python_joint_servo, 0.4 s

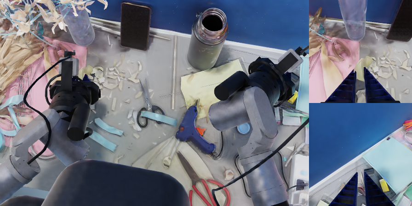R joints -26 -24 21 -88 20 71 -19, 511 -341 85, 65 -49 -58, -60 -80 0, 16. L joints -6 26 -32 -116 -16 70 36, 400 188 63, 71 10 -69, 14 -99 0, 18. Camera 122 -60 1151, 22 4 -98, 18 -98 0
right.servo_j([-0.457, -0.416, 0.375, -1.532, 0.354, 1.246, -0.327])
right.gripper.move(0.016)
left.servo_j([-0.103, 0.447, -0.564, -2.026, -0.275, 1.222, 0.633])
left.gripper.move(0.018)

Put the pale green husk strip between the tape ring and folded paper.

left.servo_j([0.067, 0.578, -0.640, -2.199, -0.284, 1.128, 0.669])
left.gripper.move(0.011)
